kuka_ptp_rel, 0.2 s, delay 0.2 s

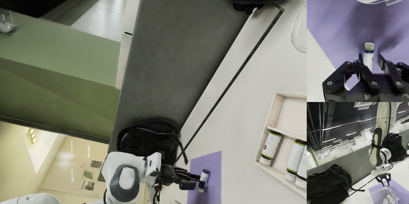R joints 30 39 -11 -114 17 153 56, 571 175 29, 0 0 -100, 78 62 1, 37. Camera 228 -420 350, 76 64 -13, 6 -27 -96

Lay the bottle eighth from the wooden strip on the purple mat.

PTP_REL {A1 0.82, A2 -2.43, A3 -1.03, A4 -0.92, A5 -0.52, A6 -1.57, A7 0.30}
GRIP(49.7)
